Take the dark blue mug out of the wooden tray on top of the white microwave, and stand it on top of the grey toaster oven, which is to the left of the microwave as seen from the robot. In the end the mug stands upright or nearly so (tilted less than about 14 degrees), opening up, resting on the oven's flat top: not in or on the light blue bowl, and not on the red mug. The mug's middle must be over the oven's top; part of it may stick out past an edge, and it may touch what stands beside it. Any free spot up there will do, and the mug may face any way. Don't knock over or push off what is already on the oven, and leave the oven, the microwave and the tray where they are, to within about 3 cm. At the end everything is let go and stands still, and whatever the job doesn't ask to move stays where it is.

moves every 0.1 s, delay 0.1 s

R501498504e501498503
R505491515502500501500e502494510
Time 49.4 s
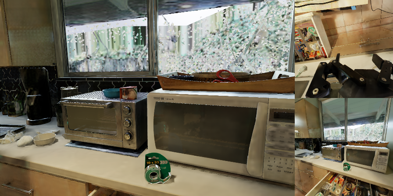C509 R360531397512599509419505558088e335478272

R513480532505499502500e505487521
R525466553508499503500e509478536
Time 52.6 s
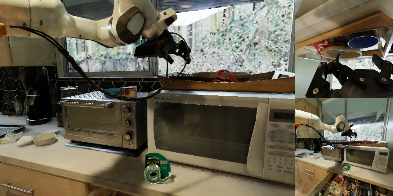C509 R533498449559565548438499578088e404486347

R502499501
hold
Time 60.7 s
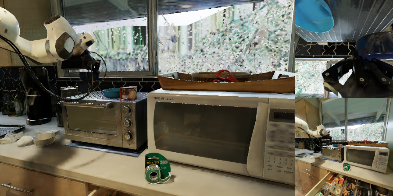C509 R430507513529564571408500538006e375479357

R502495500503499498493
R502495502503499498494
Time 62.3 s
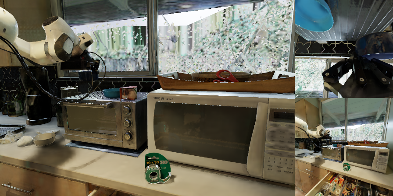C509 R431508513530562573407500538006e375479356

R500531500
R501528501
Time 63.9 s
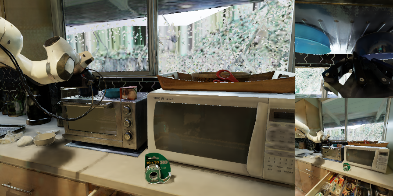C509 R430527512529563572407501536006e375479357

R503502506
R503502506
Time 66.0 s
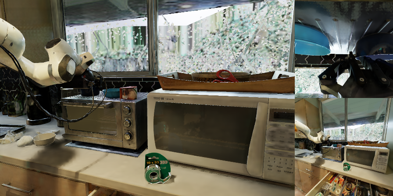C509 R431528514530562573408500538033e376481359

R498498499
R498498499
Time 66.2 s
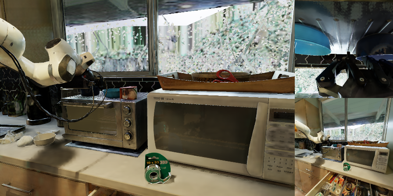C509 R431528514530562573408501538037e376481359

R498498499
R498498499
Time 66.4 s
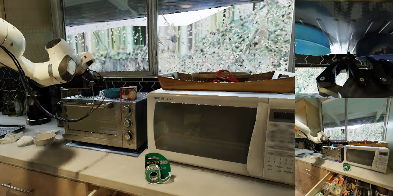C509 R431528514530562573407501538037e376481359

R499498498
R499498498
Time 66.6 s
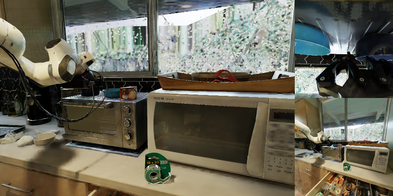C509 R431528514530562573407500538037e376481359

R499498498
R499499498
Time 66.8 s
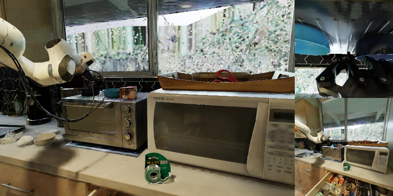C509 R431527514530562573407500538037e376481359

R498487496
R498475494
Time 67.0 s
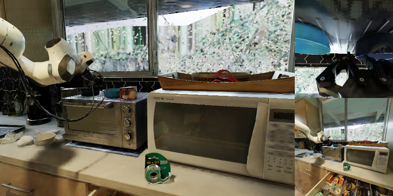C509 R431527514530561573407500538037e376480358

R495461486
R493452478
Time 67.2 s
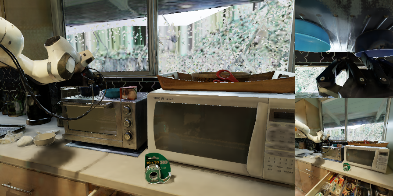C509 R430522513530561574407500537037e375479357

R492456476
R492465476
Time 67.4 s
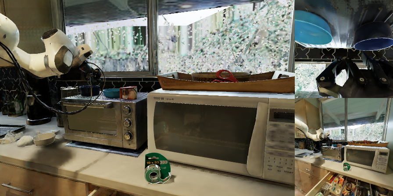C509 R429514510530561574407500537037e374476353

R494482482
R497496489
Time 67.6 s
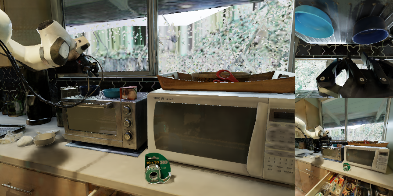C509 R428508507530561574407500537037e373474350

R499504495
R501507499
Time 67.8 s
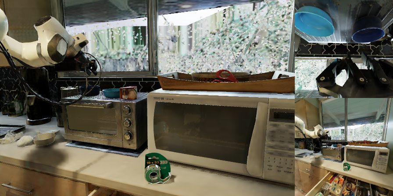C509 R427508505530561574407500537037e372473348

R502505501
R502503501
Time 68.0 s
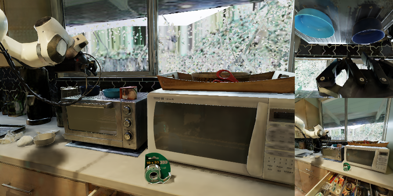C509 R427509505529562573407500537037e372473348

R502501501
R502501502
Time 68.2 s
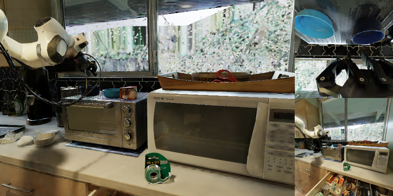C509 R427509505529562573407500537037e372473348

R502501502
R501500502
R501500502
R501500502
R501500502
R501500502
R501500502
R501499502
R501499502
R501498502
R501498502
R501498502
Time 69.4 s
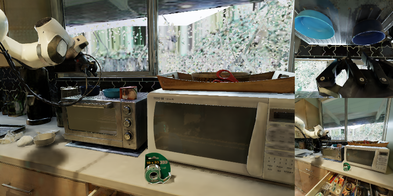C509 R427509505529562573407500537037e372473348

hold
hold
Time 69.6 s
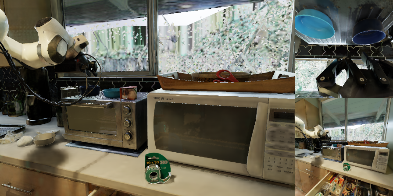C509 R428509506530562573407500537037e372474349

hold
hold
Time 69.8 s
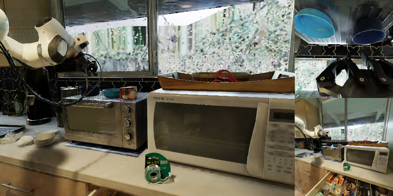C509 R428509506530562573407500537037e373474349

hold
hold
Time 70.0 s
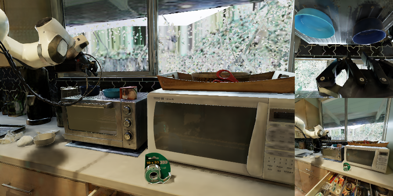C509 R428509506530562573407500537037e373474349

hold
hold
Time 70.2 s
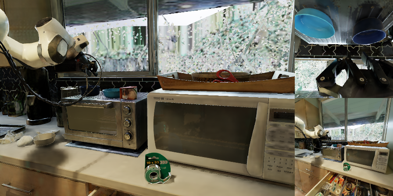C509 R428509506530562573407500538037e373474349

hold
hold
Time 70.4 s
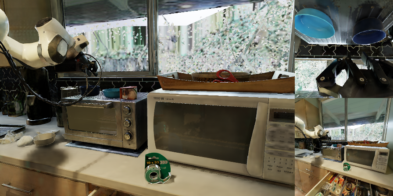C509 R428509506530562573407500538037e373474349

hold
hold
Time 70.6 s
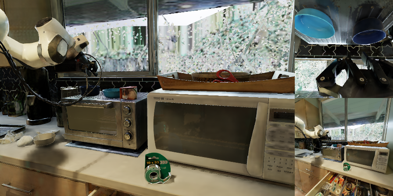C509 R428509506530562573407500538037e373474349

hold
hold
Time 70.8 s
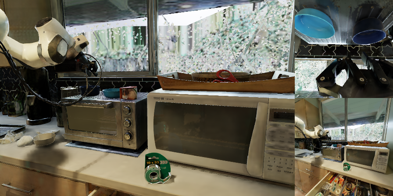C509 R428509506530562573407500538037e373474349

hold
hold
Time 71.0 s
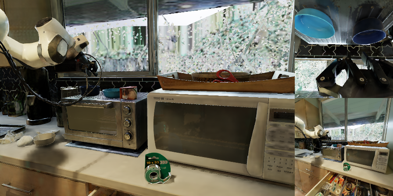C509 R428509506530562573407500538037e373474349

done
